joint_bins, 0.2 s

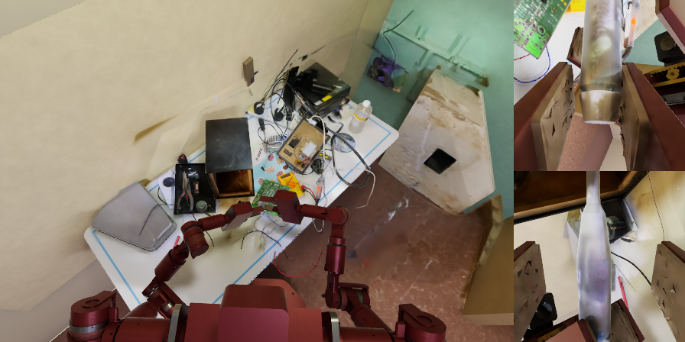R joints 125 -102 -83 -79 48 88 37, 464 -20 166, 29 87 -40, -31 -31 -90, 45. L joints 61 98 -50 -102 -29 66 -75, 431 4 168, 42 -79 -45, 14 -43 89, 18. Camera 43 -8 1198, 48 2 -88, 4 -100 0

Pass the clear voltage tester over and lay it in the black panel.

130 140 125 118 137 139 138 155 126 124 133 128 127 125 123 0
